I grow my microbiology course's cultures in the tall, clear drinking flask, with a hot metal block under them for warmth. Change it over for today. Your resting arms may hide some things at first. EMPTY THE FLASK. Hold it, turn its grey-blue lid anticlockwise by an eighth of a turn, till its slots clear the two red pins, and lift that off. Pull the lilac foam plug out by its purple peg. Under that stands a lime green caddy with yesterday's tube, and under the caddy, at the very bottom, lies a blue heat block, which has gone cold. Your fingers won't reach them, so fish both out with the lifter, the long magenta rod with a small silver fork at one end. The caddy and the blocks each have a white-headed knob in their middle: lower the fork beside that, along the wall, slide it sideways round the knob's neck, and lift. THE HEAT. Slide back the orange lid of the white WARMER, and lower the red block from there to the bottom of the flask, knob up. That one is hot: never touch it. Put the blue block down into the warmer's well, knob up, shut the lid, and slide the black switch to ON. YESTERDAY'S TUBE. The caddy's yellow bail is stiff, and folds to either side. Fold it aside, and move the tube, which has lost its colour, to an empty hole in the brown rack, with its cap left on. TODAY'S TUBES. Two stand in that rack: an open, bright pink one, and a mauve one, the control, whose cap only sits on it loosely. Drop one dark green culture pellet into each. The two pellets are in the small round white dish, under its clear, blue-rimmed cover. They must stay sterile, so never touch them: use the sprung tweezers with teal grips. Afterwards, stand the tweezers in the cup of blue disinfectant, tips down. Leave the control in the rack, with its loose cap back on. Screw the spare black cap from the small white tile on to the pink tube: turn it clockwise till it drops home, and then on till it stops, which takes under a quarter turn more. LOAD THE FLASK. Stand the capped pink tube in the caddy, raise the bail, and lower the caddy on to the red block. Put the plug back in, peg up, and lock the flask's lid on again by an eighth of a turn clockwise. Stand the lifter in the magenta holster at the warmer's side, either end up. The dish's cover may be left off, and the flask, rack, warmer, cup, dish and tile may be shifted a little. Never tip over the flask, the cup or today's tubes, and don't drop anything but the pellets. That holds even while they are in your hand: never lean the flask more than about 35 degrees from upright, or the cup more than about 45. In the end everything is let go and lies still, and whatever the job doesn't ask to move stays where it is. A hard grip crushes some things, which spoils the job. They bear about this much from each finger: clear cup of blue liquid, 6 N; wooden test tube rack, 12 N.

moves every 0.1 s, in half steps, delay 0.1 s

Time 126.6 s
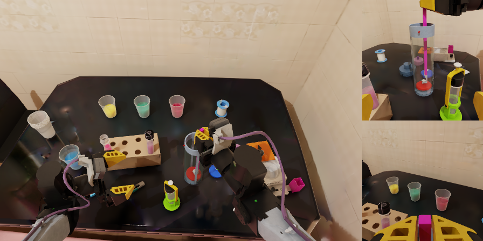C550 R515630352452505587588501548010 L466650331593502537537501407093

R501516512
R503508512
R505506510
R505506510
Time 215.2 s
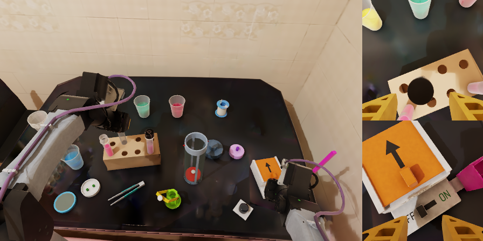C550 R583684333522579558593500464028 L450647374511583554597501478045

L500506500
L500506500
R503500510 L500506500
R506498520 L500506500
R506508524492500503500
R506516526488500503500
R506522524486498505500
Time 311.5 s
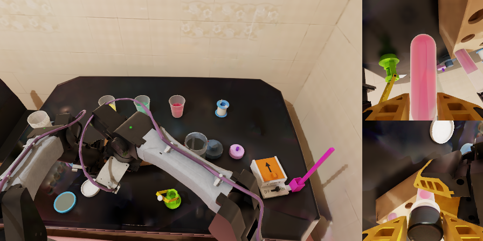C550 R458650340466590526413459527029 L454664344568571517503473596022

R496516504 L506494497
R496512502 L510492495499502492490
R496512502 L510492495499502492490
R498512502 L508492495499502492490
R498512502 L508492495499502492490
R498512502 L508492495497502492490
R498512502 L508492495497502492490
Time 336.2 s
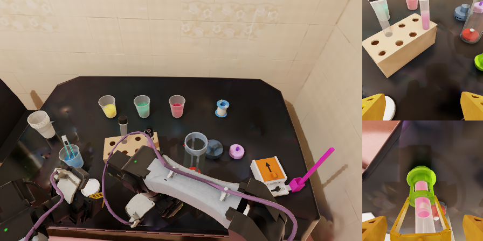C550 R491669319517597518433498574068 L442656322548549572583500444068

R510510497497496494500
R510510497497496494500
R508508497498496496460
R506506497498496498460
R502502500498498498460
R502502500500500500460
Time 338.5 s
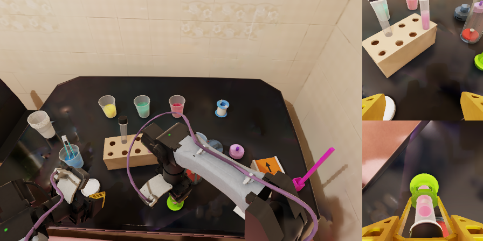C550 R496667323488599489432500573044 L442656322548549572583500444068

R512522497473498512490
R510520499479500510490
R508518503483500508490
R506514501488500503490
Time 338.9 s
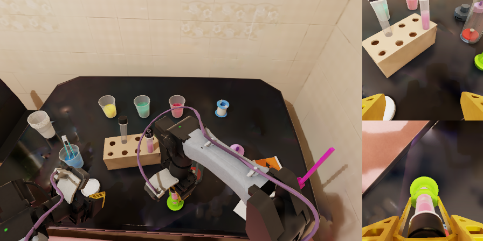C550 R497667324480596481431500573044 L442656322548549572583500444068

R506508499492500503490
R504508500494500501490
R504510500494500501490
R504510500494502499490
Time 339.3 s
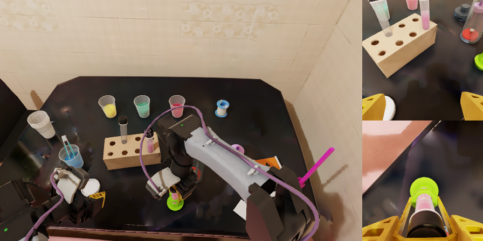C550 R497667324480596481431500572044 L442656322548549572583500444068

R504510500494502499490
R504510500494502499490
R504510500494502499490
R504510500494502499490
R504510500494502499490
R500504498496500500525 L506494503506500497500
R498498496500498500525 L511488507509500493500
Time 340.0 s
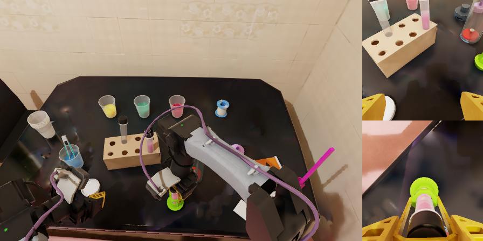C550 R497667324480596480430500572045 L442655322549549572583500444068

R498498496500500500523 L525482514521506488500
R496494500 L536480517527512484500
R496484500504500504500 L548484520530520475525
R494472503507500507500 L552480522532526471525
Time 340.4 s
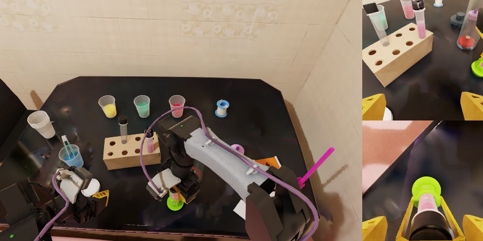C550 R498668324481596480430501572068 L446654323554541574580501440080

R492452503513500513500 L554474521533530469513
R490432503518500519500 L554468519536534471500
R490414503524500522500 L554464517536536473500
R490406505526500524500 L552462516534538477500
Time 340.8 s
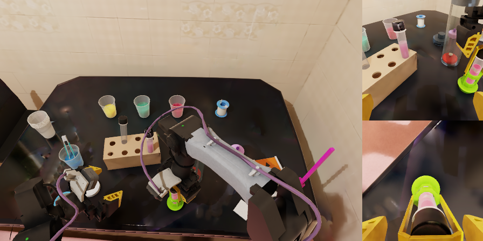C550 R498665324479596483430497572068 L455653326570523568570498428092

R490422505522500520500 L537466511529528483500
R489436507517500517500 L533474509523528486500
R487446507515500515500 L531480505521528486500
R487446507515500515500 L532486503517528488500
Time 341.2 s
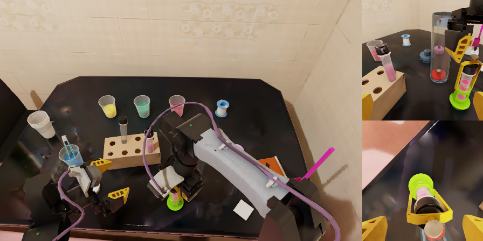C550 R498660323475596488431491571068 L461649328581510558558500419092

R487446507515500515500 L522490500513520491500
R487446507513500515500 L518490496514516495500
R487450507513500515500 L518494496514516495500
R487452507513500513500 L520502496507518493500
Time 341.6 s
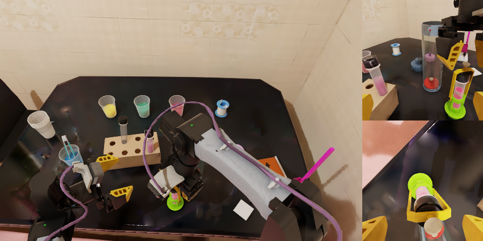C550 R498659323475596489431490571068 L464648329586505550551501414092

R489452507511500513500 L518508496505516494500
R489452507511500513500 L516506495506514495500
R490458505511500511500 L513506493506512497500
R494474499505500508500 L511506491506508499500
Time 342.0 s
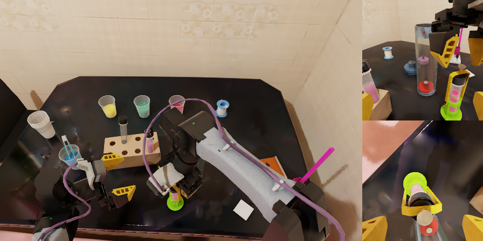C550 R497654325471595494431483571068 L466648330590503544544499410092

R496492496 L507508491504506500500
R496502498 L503508492
R496504498 L501510492
R496504498 L501510492
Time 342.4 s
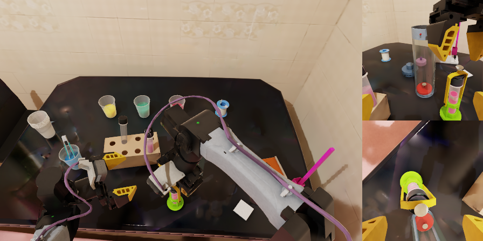C550 R497652325469595495431481570068 L467648329591502542542500409092

R496504498 L501510492
R496506500 L501510494
R498506500 L500506496
R498506500
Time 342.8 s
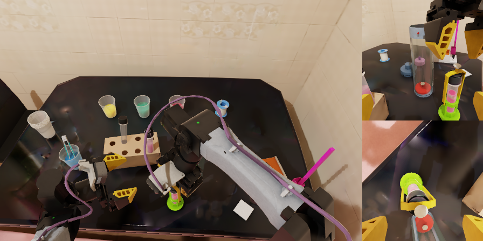C550 R497652324469595495431481570068 L467649329591502542542500409092

R498506500
R498506500
R498506502
R500504502
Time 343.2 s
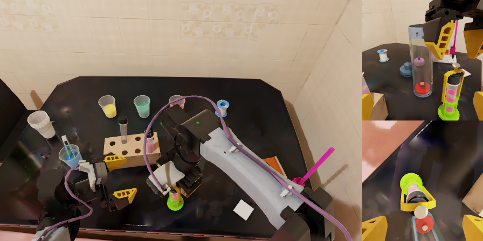C550 R497653324469595494431482570068 L467649328591502541541500409092

hold
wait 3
R504504502498508504500
R508508503495516508500
R510500503495528516500
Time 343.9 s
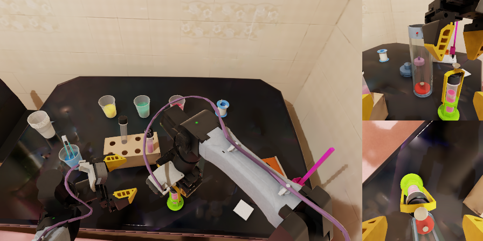C550 R496653324469595493432483571068 L467649328591502541541500409092

R510490505500536524500
R517472509507544532500
R517460511511546537500
R523460512509548539500
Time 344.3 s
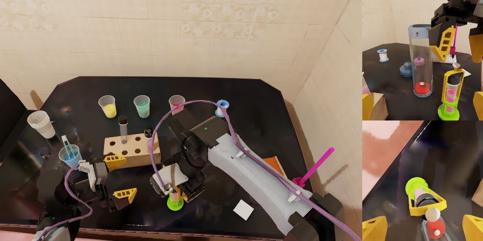C550 R500653322460591496447480582068 L467649328591502541541500409092

R527466514507548538500
R531472515507550538500
R535472513507548538500
R539472513509548537500
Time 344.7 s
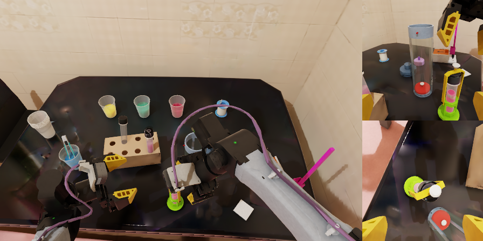C550 R506651321447585508471473592068 L467649328591502541541500409093

R541470514509548537500
R543472514511548535500
R545472514511548535500
R550474516511548533500
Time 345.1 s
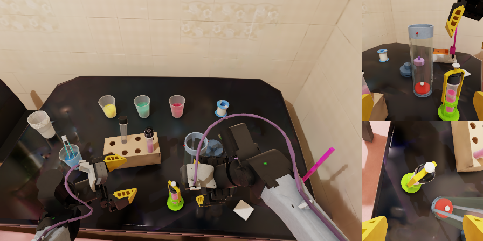C550 R514648321440576523498470595068 L467649328591502541541500409093

R552474516511548533500
R554476515513548533500
R555478513515548531500
R556480515515548531500
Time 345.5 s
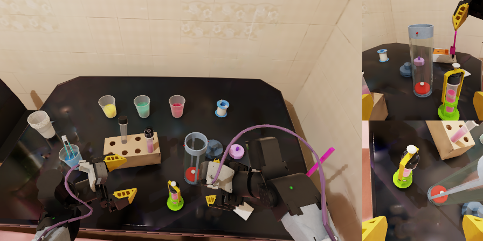C550 R524647321438568540527470592068 L467649328591502541541500409093

R558480517515548529500
R560482517517546529500
R560480515518546527500
R562478515520546524500
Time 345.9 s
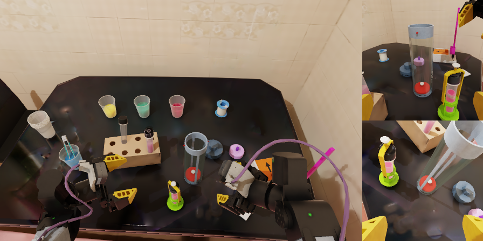C550 R534646321443559557553473580068 L467649328591502541541500409093

R562476515520546524500
R565478514522546522500
R565480514522546522500
R567478512526546520500
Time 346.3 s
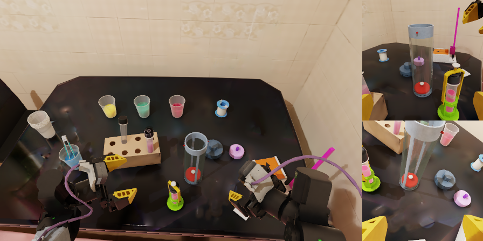C550 R544644321454549574574475562068 L467649328591502541541500409093

R569478512526546518500
R573476512527546516500
R575474512529544514500
R579474511531544513500
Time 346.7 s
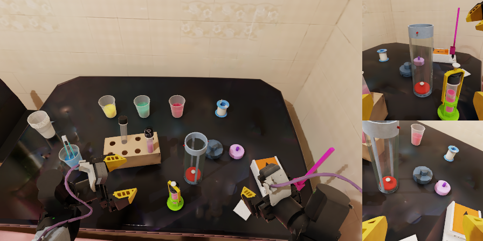C550 R556643321471540587590480539068 L467649328591502541541500409093

R581472511533544511500
R585468509537542509500
R591464508539542507500
R595460508540538503500
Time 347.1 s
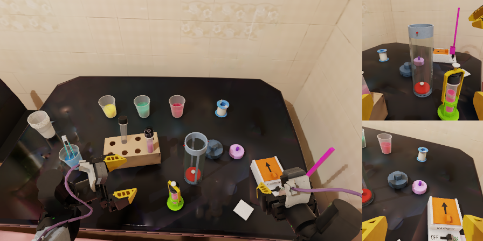C550 R569643321491529595598487513068 L467649328591502541541500409093

R595456508542534500500
R577456507538524495500
R579454505540518493472
R583452505541516490472
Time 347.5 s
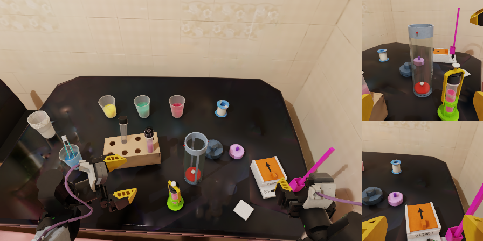C550 R582641322505516599600493496055 L467649328591502541541500409093

R585454503541516488486
R575444508543506486500
R563434509542498480500
R553430507540494476500
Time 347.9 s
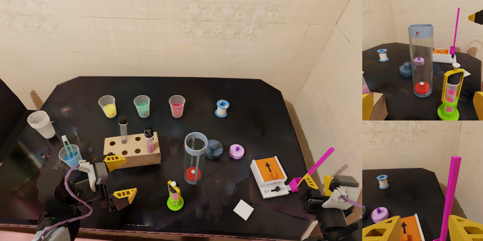C550 R596641324510504599599502490041 L467649328591502541541500409093

R536432503536494473500
R520440502530492475500
R508448501526492478500
R508460501521492482500
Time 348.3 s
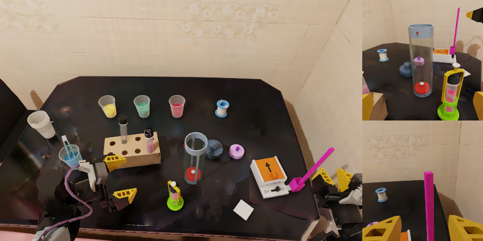C550 R602639327504494600600504496041 L467649328591502541541500409093

R508464499517494484500
R508464499517496484500
R508464499515500485500
R510468499513502487500
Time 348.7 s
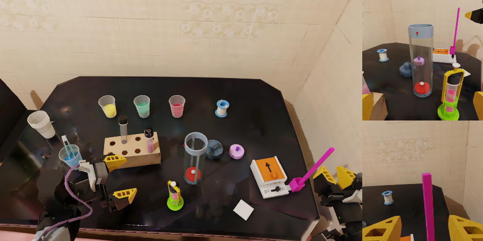C550 R604640329498491600600507502041 L467649328591502541541500409093

R510470499511502487500
R508470499511504487500
R506472495511506487500
R503470494509506485500
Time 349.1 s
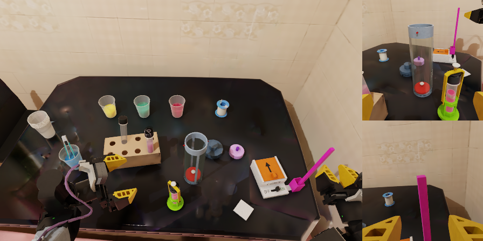C550 R605639330497490599600507504041 L467649328591502541541500409093

R503472494509506487500
R503474494509506487500
R503476494509506487500
R504478496507506489500
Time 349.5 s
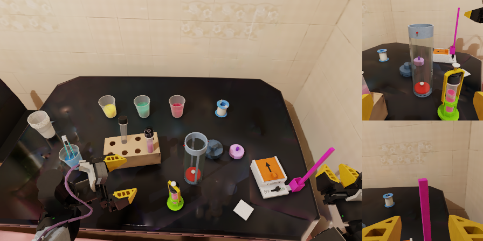C550 R604638330497488599600505504041 L467649328591502541541500409093

R506484495505506492500
R506490497504506496500
R506492497504506496500
R506494497
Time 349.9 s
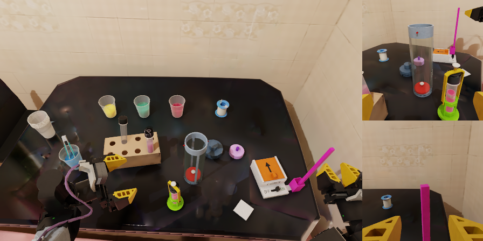C550 R604636329497486599600501503041 L467649328591502541541500409093

R504496498
hold
hold
hold
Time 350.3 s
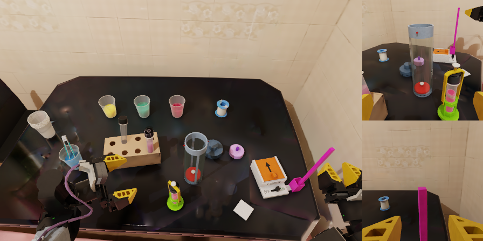C550 R605636329499486599600501501041 L467649328591502541541500409093

hold
R497502508498494502500
R495504516496488502500
R495502533494480503500
R492504545490470505500
R485510556490464505500
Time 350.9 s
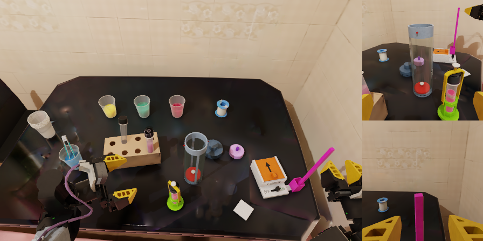C550 R606633332495485599600498505041 L467649328591502541541500409093

R483514556488462505500
R484518546489468507500
R485514533490474505500
R484518521491482507500
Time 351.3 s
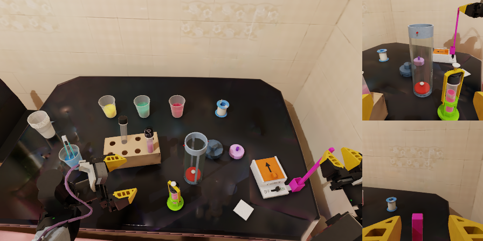C550 R606631338482487598598496517041 L467649328591502541541500409093

R487524515491486509500
R487526513491488511500
R489524513491488511500
R489524513493488509500
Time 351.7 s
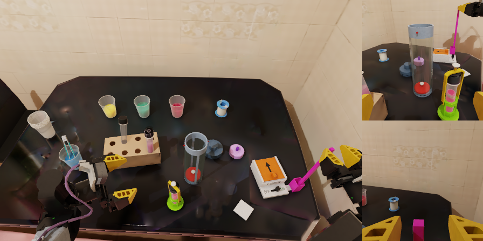C550 R605631339481487597598496519041 L467649328591502541541500409093

R491524513493488509500
R493520509493492509460
R494510503496494504460
R496502500498498502483
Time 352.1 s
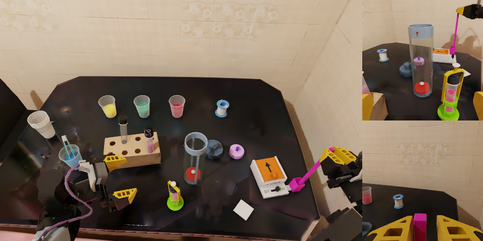C550 R604634340477489597597500523009 L467649328591502541541500409093

R498500500498498502492
R498500500500500502492
R498500500500500502492
hold
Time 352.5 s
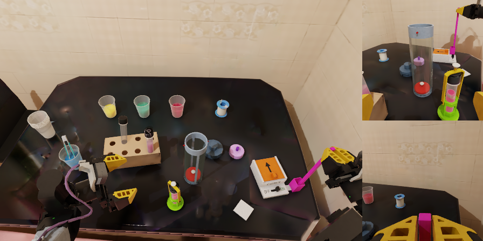C550 R604634340476490597597500524009 L467649328591502541541500409093

hold
R500486500
R498472498498500502492
R500448498
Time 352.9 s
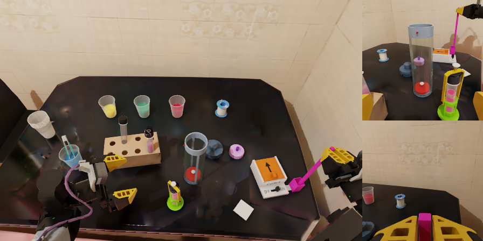C550 R604634340476490597597502524009 L467649328591502541541500409093

R498426498
R498416498
R500418498
R500422498499504506492
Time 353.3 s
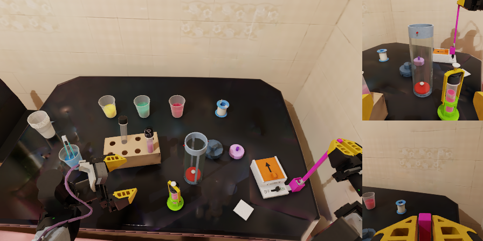C550 R604621340476489596597500524010 L467649328591502541541500409093

R502422498499508506492
R477426488501512510492
R456430478501516512492
R427428468505518508492
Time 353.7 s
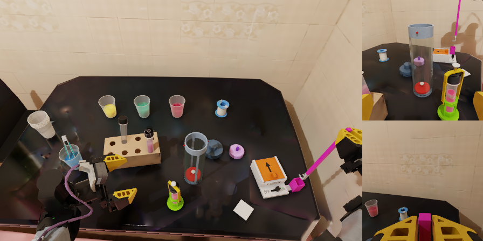C550 R600609339477489597597503523010 L467649328591502541541500409093

R412424461506520505492
R419446467505516508492
R433466474501514510492
R452484484499514512492
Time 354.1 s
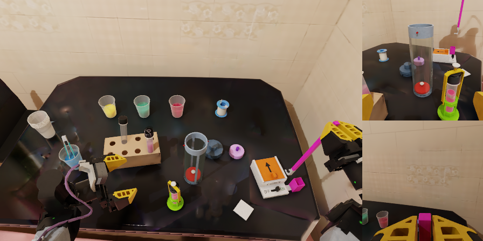C550 R582597332479484596598501522010 L467649328591502541541500409093

R453486488497510510492
R446476485500506504492
R440466481502504500492
R434464482502500496492
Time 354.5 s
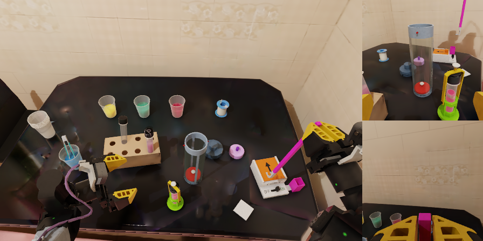C550 R568593330476484596596508526010 L467649328591502541541500409093

R431466486502496496492
R437472489500496496492
R439476493500496496492
R439476493499496494492
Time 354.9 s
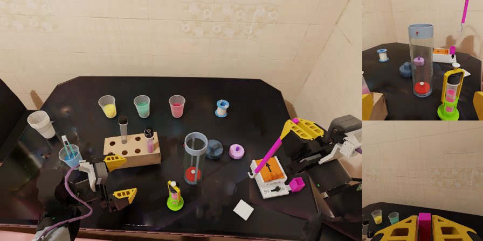C550 R555589328466485593593508536010 L467649328591502541541500409093

R435472492503494492492
R465474491505502492492
R467474495507502491492
R460474497507500491492
